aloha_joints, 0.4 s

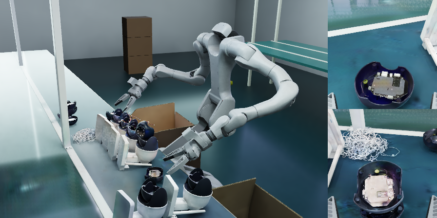R joints -105 -21 34 -115 1 -41 53, 499 -424 112, 77 27 -58, 32 -95 -1, 119. L joints 135 52 -21 -119 -51 19 0, 467 372 75, 80 -17 -57, -21 -98 0, 119. Camera 974 1677 875, -33 -88 -34, -94 35 0
[2.349, 0.914, -0.366, -2.076, -0.893, 0.325, 0.000, 0.99, -1.827, -0.373, 0.598, -2.003, 0.022, -0.720, 0.929, 0.99]

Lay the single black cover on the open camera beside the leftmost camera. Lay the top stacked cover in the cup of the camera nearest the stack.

[2.299, 0.922, -0.317, -2.043, -0.888, 0.316, 0.004, 0.99, -1.811, -0.371, 0.572, -1.976, 0.018, -0.702, 0.915, 0.99]
